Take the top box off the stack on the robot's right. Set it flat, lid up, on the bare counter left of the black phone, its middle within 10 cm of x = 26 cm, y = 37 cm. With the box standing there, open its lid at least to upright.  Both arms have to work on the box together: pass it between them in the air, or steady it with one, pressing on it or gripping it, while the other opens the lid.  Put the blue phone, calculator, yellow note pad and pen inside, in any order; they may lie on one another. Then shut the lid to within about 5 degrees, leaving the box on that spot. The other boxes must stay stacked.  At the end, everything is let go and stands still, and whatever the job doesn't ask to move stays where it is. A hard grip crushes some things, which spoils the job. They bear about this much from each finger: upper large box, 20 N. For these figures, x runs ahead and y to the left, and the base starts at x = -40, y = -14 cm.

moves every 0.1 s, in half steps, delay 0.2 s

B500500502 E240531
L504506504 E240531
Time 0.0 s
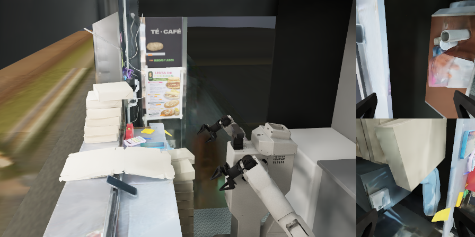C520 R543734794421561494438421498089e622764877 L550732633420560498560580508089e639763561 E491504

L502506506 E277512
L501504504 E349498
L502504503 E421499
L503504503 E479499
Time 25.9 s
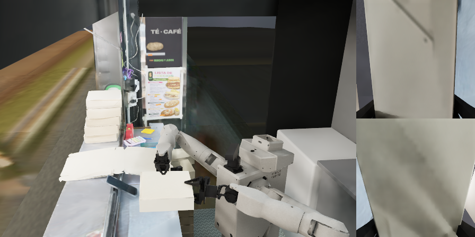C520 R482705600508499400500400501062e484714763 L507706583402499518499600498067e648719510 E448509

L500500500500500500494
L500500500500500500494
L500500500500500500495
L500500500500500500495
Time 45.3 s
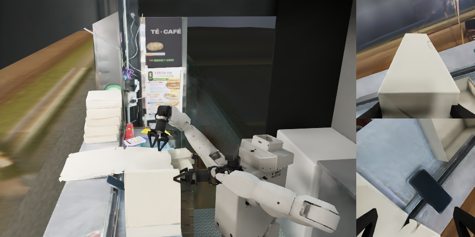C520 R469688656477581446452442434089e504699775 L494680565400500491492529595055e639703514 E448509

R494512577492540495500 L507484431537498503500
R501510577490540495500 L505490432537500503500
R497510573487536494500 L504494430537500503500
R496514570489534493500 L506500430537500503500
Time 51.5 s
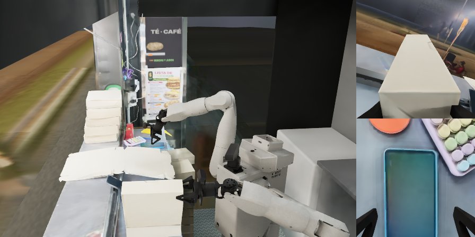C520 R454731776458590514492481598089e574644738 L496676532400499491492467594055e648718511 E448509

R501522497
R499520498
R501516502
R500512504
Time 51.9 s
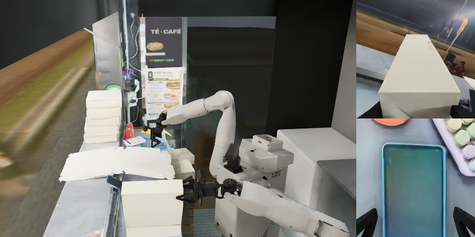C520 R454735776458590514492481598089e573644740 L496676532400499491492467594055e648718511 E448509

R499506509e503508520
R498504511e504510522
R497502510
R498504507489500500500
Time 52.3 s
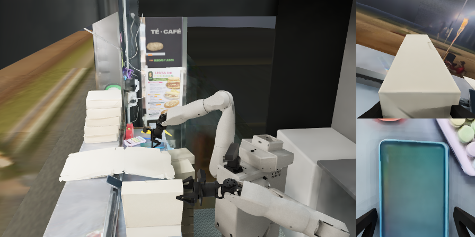C520 R454737777458590513491482598089e572645742 L496676532400499491492467594055e648718511 E448509

R501510504480500497500
R501514504475500496500
R500516500478500498500
R499510498487500499500
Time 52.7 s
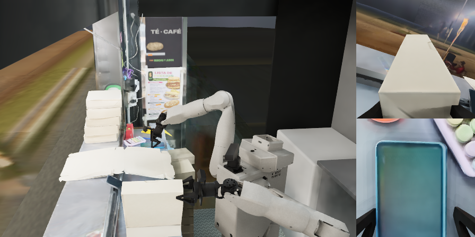C520 R454738778459591503491493599089e573647747 L496676532400499491492467594055e648718511 E448509

R499504498
hold
hold
hold
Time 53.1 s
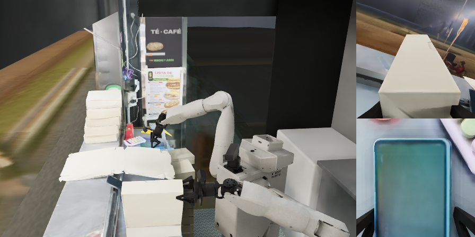C520 R454739778460591497491499600089e572649750 L496676532400499491492467594055e648718511 E448509

R500502500500500500494
R500502500500500500494
R500500500500500500488
R500500500500500500488
R500500500500500500494
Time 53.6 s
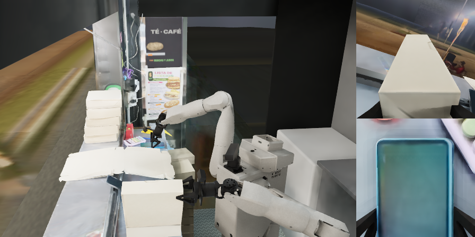C520 R454739778460592497491500600083e572649750 L496676532400499491492467594055e648718511 E448509

R500500500500500500494
R500500500500500500494
R500500500500500500504
R502468499500496500500
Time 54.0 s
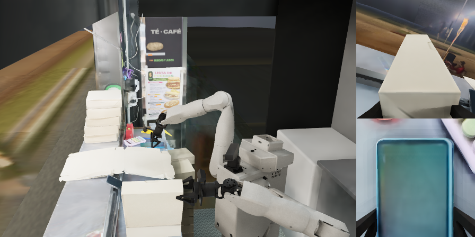C520 R454739778460592497491500600083e573649750 L496676532400499491492467594055e648718511 E448509

R505436496500494500500
R511426494501486504500
R514430491502478506500e527488469
R521446488501472504500e524490472
R524454489503470503500
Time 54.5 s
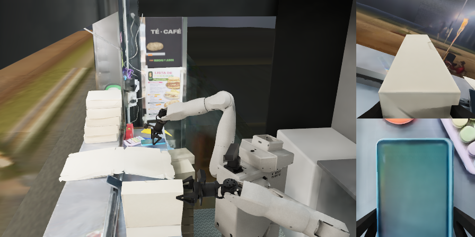C520 R457729776461592491480501598083e576648749 L496676532400499491492467594055e648718511 E448509

R522456483501468504500
R523454481500470504500
R512466493501484504500e517500494
R501480497501494504500
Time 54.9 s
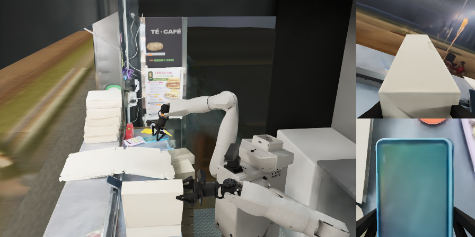C520 R463722773465592484460500592083e581648747 L496676532400499491492467594055e648718511 E448509

R497492499
hold
hold
hold
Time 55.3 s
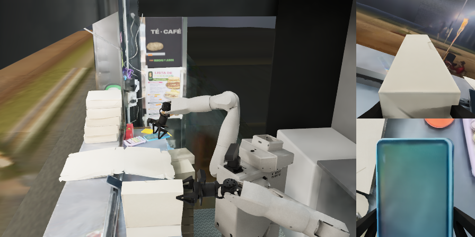C520 R463720773464592484458499591083e583648746 L496676532400499491492467594055e648718511 E448509

R495496498e497500499
R487490488503498501500e492496495
R474480471504494500500e483494489
R459470451507490502500e475490484
R449464438509488501500e466486478
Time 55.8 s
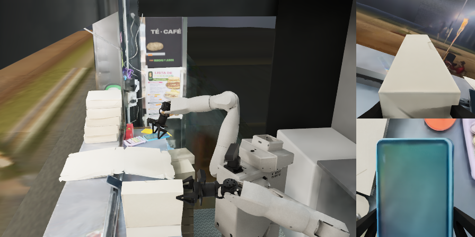C520 R461718770463592485456497590083e581647745 L496676532400499491492467594055e648718511 E448509

R442462423509486501500e461486474
R433460405511482502500e454484468
R429458388511480502500e448484464
R428462369511478502500e442484460
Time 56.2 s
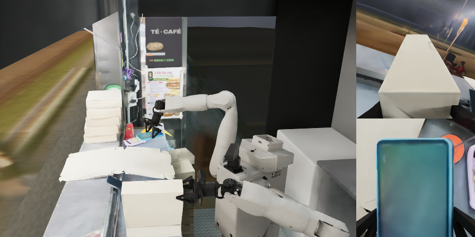C520 R447709751463592487444489582083e572644739 L496676532400499491492467594055e648718511 E448509

R429466354511476502500e439486456
R433472337511474500500e435488452
R438478322511472500500e432490448
R449486310511472500500e430492445
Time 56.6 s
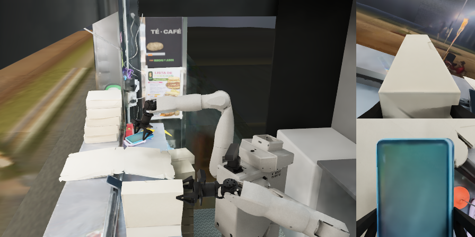C520 R435702724464592488432483571083e562642732 L496676532400499491492467594055e648718511 E448509

R460494299508470499500e430496443
R472502293506470498500e430500443
R486508290503468497500e430504443
R502514288500468496500e432508442
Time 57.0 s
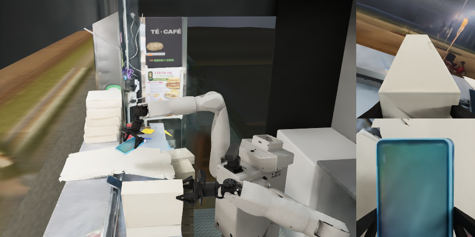C520 R427700681467593485418479553083e549641720 L496676532400499491492467594055e648718511 E448509

R517518293499470496500e436510443
R530520299498470494500e439514444
R544520309497470492500e439516444
R553520320495472491500e444518446
